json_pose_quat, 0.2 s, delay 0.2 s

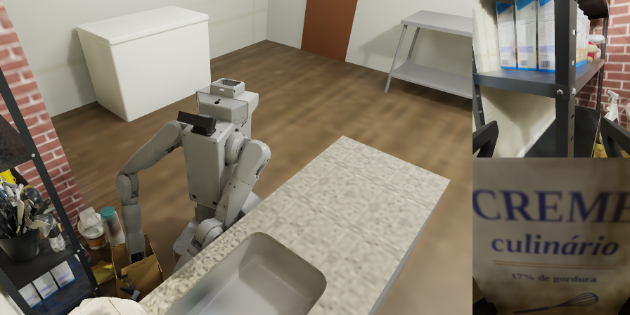R 322 -350 -355, -16 -6 -99, 77 -63 -9, 65. L 638 -197 -8, 14 -97 21, -99 -15 -1, 89. Base. Camera 1124 625 1402, -72 -33 -61, -41 91 0
{"right": {"position": [0.322, -0.350, -0.355], "rotation": [0.009, -0.900, -0.428, 0.086], "gripper": 0.065}, "left": {"position": [0.638, -0.197, -0.008], "rotation": [0.504, 0.475, -0.413, 0.591], "gripper": 0.089}, "base": [0.000, 0.000, 0.000]}

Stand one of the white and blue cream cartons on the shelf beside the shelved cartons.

{"right": {"position": [0.351, -0.361, -0.349], "rotation": [-0.003, -0.902, -0.426, 0.074], "gripper": 0.050}}
